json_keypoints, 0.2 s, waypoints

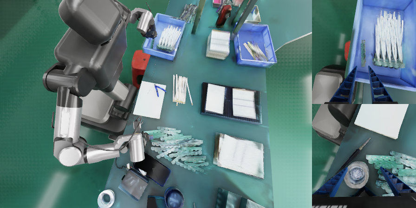R 260 -274 74, -14 30 -94, 88 47 2, 101. L 78 491 135, -6 47 -88, 99 13 1, 32. Camera 404 -400 1038, -11 36 -93, 95 30 0
{"right": {"points": [277.1, -310.3, 187.1, 207.0, -302.2, 72.8, 313.7, -246.0, 75.0]}, "left": {"points": [84.3, 434.4, 240.9, 103.5, 494.2, 135.3, 51.6, 487.3, 135.0]}}

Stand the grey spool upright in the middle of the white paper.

{"right": {"points": [264.7, -343.3, 200.5, 195.0, -344.7, 85.6, 300.1, -284.7, 84.8]}, "left": {"points": [84.3, 434.5, 240.9, 104.0, 494.2, 135.2, 51.0, 487.2, 134.9]}}
